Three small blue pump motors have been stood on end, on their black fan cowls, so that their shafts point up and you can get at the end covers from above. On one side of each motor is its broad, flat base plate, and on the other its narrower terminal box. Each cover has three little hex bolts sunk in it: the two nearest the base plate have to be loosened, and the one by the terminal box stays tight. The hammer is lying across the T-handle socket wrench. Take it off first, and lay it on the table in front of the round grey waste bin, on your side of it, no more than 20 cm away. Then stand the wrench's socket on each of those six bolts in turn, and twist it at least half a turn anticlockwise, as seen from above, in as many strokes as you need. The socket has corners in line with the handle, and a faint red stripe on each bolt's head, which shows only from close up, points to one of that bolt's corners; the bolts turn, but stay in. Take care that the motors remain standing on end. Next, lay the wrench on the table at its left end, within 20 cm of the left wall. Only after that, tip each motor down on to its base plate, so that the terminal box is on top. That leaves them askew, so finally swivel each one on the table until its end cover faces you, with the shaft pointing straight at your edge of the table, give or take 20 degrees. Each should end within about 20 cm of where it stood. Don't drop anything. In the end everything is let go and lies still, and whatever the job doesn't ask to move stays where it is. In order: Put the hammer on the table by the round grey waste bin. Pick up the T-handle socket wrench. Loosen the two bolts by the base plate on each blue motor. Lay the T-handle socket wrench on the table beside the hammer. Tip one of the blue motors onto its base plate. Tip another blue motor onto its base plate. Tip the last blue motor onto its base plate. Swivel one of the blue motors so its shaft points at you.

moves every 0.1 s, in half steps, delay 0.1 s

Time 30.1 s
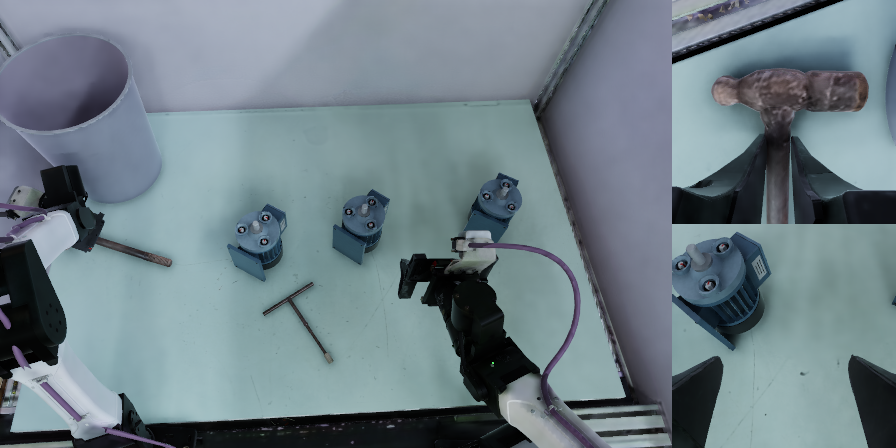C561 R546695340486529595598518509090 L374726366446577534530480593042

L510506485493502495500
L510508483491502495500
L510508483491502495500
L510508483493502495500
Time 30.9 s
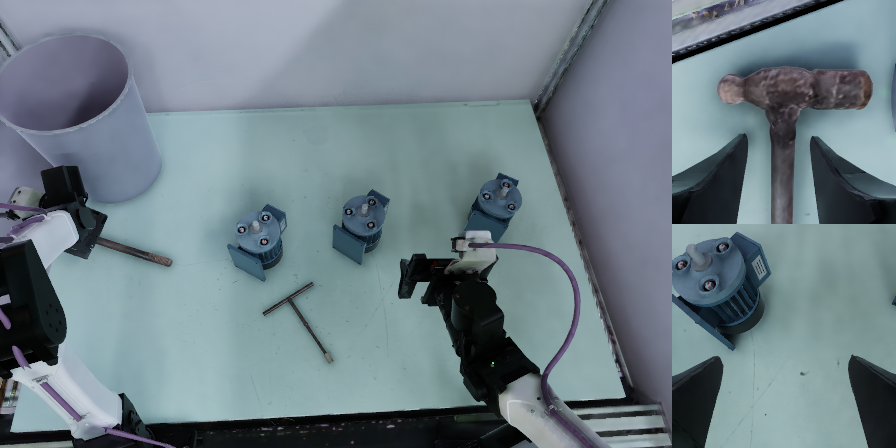C561 R546695340486529595598518509090 L375727364447579531529483594044

L502496502
L501496504
L500496502
L500496502
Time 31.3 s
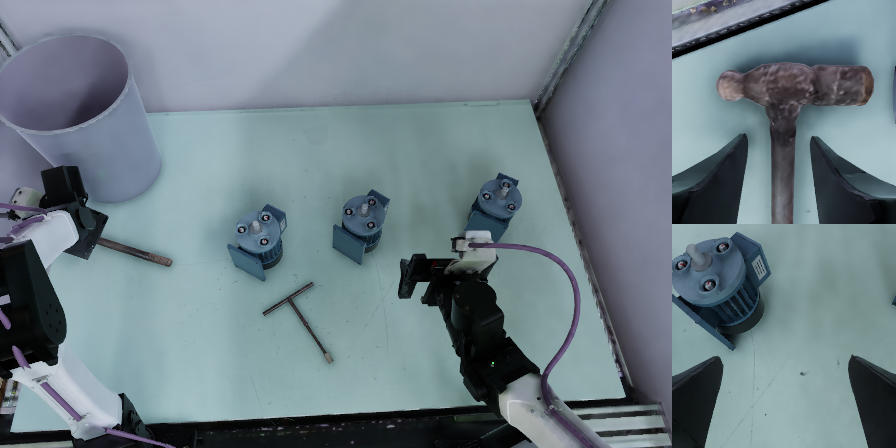C561 R546695340486529595598518509090 L375727364448579532530482594044

L498496502
hold
hold
hold
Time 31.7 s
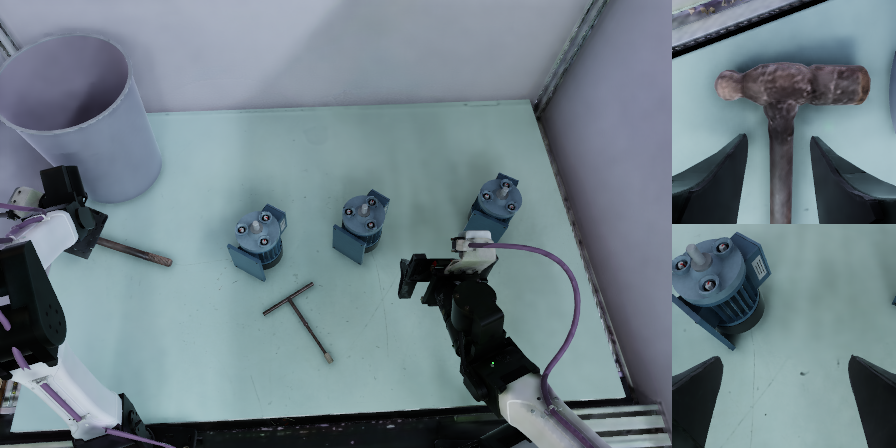C561 R546695340486529595598518509090 L375726364448579532530482594044

L501466492500502502500
L504432482498504502500
L511412475496510503500
L518404474493516505500
L529422476487528506495
L540446475481536508495
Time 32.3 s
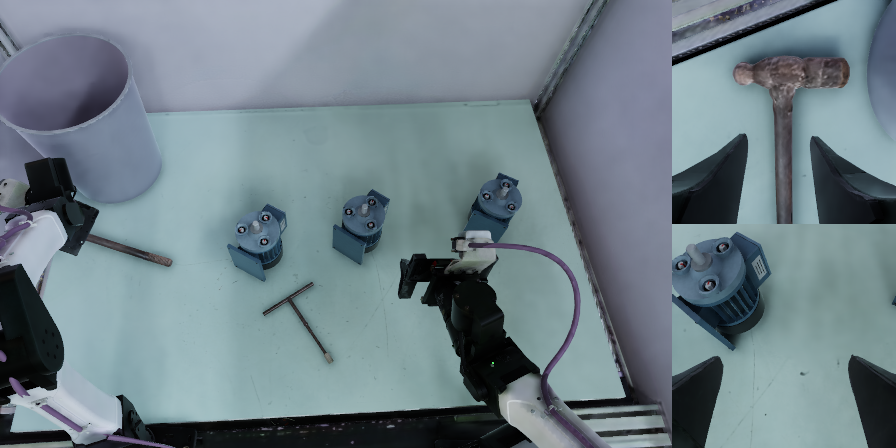C561 R546695340486529595598518509090 L376712361447577535534481592043

L552468475475546507500
L561476478473552509500
L563478478473556509500
L564478476472556510500
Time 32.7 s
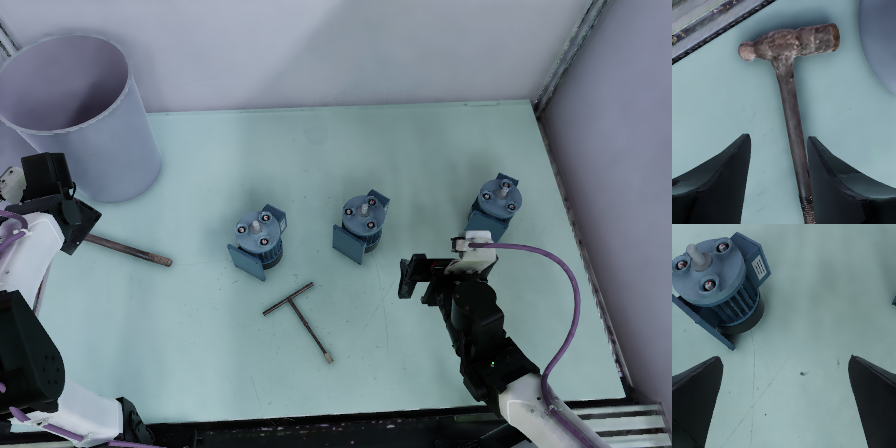C561 R546695340486529595598518509090 L383706357451579538552491585040

L562480476472558510500
L562482474472558510500
L562484474472558510500
L562484474472558512500
